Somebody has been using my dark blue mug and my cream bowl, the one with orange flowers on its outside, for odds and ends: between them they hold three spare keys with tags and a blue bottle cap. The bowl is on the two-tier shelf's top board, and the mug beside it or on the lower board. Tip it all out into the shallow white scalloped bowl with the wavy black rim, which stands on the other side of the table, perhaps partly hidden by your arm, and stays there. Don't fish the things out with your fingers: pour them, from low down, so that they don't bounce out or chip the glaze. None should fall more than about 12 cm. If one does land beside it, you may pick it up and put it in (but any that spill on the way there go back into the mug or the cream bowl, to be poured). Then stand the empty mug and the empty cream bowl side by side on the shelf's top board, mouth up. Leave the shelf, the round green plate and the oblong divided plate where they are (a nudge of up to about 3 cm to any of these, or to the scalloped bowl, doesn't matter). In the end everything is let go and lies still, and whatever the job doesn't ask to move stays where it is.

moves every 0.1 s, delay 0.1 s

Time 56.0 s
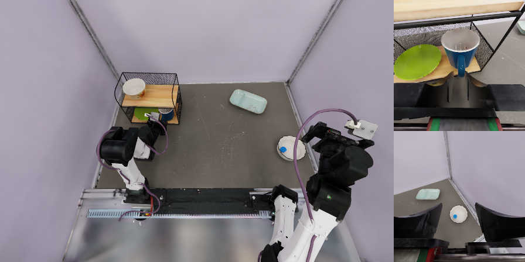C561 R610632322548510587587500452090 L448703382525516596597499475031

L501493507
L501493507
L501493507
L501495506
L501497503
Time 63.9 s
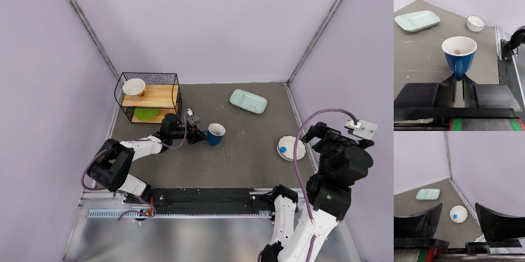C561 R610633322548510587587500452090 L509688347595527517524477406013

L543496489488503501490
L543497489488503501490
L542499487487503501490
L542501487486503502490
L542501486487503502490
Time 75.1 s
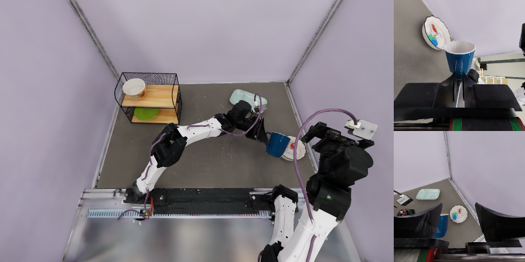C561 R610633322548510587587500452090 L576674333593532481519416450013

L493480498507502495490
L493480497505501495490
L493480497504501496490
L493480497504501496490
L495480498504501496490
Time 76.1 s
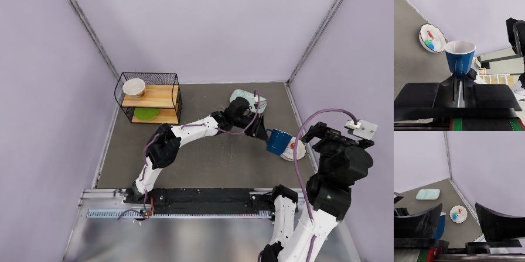C561 R610633322548510587587500452090 L574666332594528481513419443013

L501509501
L501508501
L501508501
L501507501
L501507501
L501507501
L495506502501498502490
L489505504502496502490
L478503506505493503490
L469492509508490501490
L462473513513487498490
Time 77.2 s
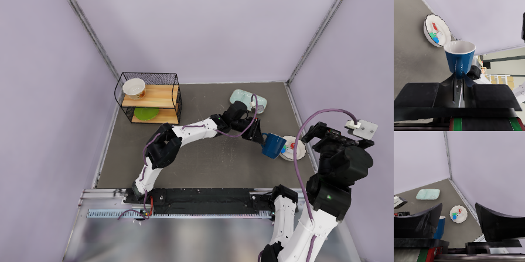C561 R610633322548510587587500452090 L570675332592535482520419445013

L459458515517486496490
L459454517519485495490
L459461517520485496490
L458471517518485498490
L458479518517484499490
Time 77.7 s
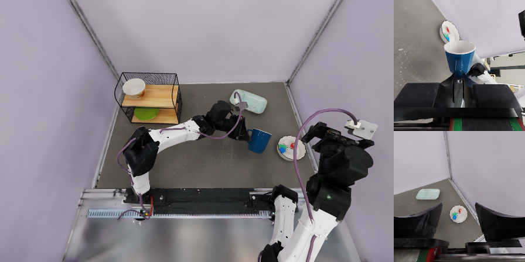C561 R610633322548510587587500452090 L555669334593537499529426439013

L457480519517484500490
L457479519517484500490
L457476519518484499490
L456476518518484500490
L455479518517484501490
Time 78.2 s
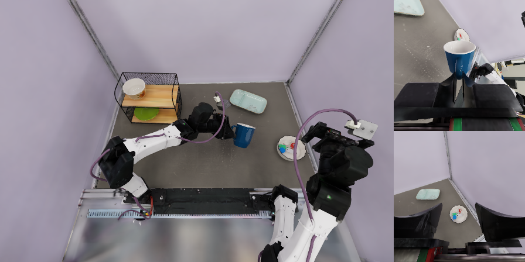C561 R610633322548510587587500452090 L536666339590539521542438434013

L455481518517483501490
L454484518516483502490
L453487517515483503490
L453486518515483503490
L452486518515483503490
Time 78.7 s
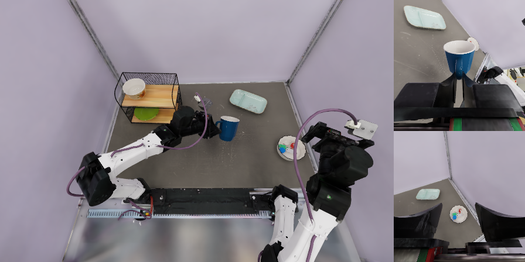C561 R610633322548510587587500452090 L520661343584535542554450432013

L451487518515483503490
L451488517515483504490
L452488517515483504490
L452489516514483504490
L451489516514483504490
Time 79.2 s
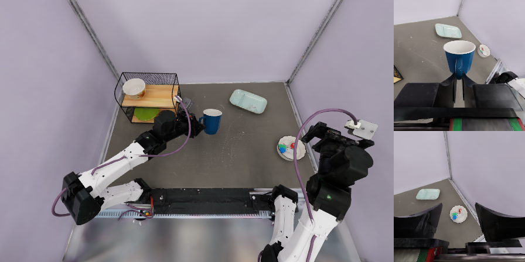C561 R610633322548510587587500452090 L502658347574529560567463436013

L451489516514483504490
L451489516514483504490
L451489516514483504490
L451488516514483504490
L451488515514483504490
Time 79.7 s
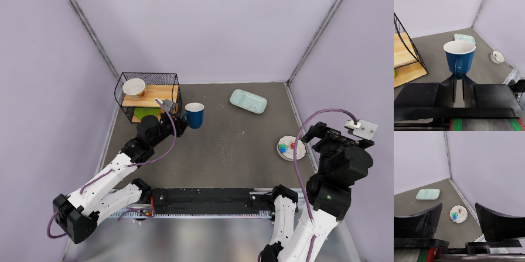C561 R610633322548510587587500452090 L486655351563523575578473443013

L452486515515483504490
L452485515515484504490
L452483515516484504490
L453480516517484503490
L456478517518486503490
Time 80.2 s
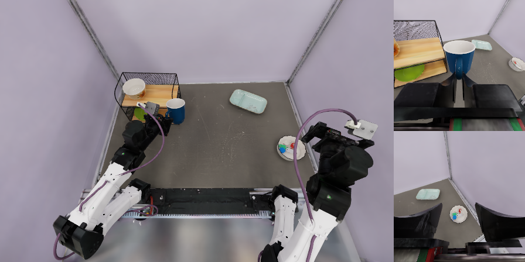C561 R610633322548510587587500452090 L466655356544516589590485459013

L459477519519487503490
L462478525519488503490
L466479530519489503490
L474480537518491503490
L480482542517492502490
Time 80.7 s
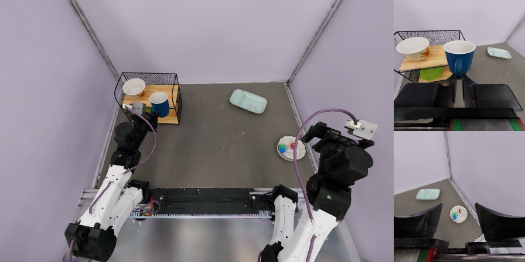C561 R610633322548510587587500452090 L450655363527506596596493473013

L488483545516493502490
L493481545517494502490
L495480545517494501490
L494475543517494501490
L494473532515494500490
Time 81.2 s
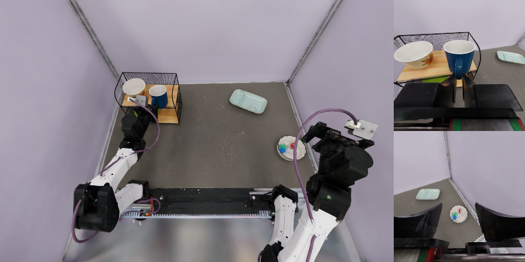C561 R610633322548510587587500452090 L447660378524502597597496477013

L494477526513494500490
L494481522512494500490
L494481519511494500490
L494485516510495500490
L494488512509495500490
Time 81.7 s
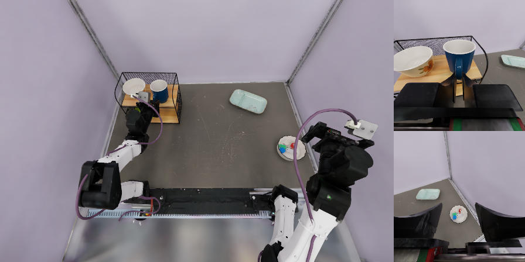C561 R610633322548510587587500452090 L447661387522497597598498478013

L495490511508495500490
L495490509507495500490
L495493507506495500490
L494495506505495500490
L494498506505495500490
